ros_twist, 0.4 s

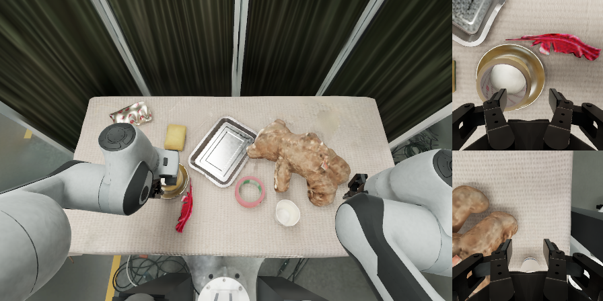R 321 -326 194, 1 -1 -100, -100 -1 -1, 42. L 393 211 102, -1 0 -100, -100 -3 1, 56. Camera 204 -8 838, 38 2 -92, 4 -100 -1

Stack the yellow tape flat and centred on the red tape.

right_twist: {linear: {x: -0.015, y: -0.107, z: 0.040}, angular: {x: 0.01, y: -0.01, z: -0.01}}
right_gripper: {position: 0.042}
left_twist: {linear: {x: 0.001, y: 0.000, z: 0.001}, angular: {x: 0.00, y: 0.00, z: 0.00}}
left_gripper: {position: 0.056}
